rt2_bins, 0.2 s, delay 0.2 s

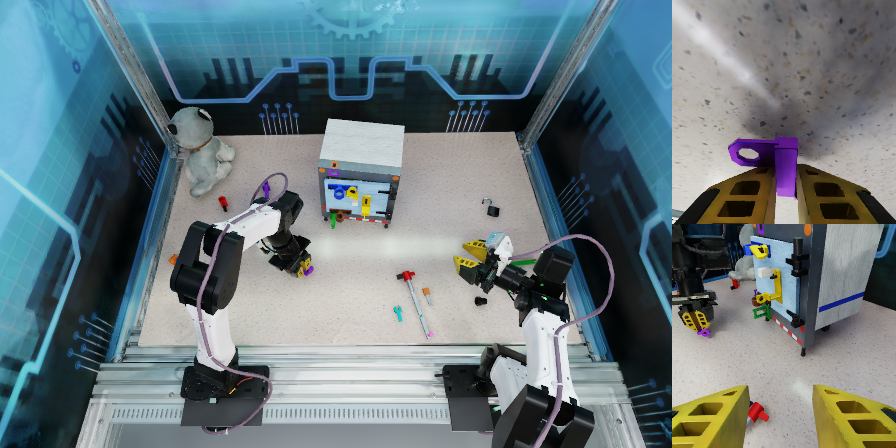R 243 -241 185, 63 75 -21, 76 -65 -1, 33. L 277 136 24, -18 -29 -94, 82 -57 3, 10. Camera -151 34 984, 51 1 -86, 0 -100 -1

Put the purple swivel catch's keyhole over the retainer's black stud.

0 128 128 128 128 128 128 164 128 121 128 127 128 154 255
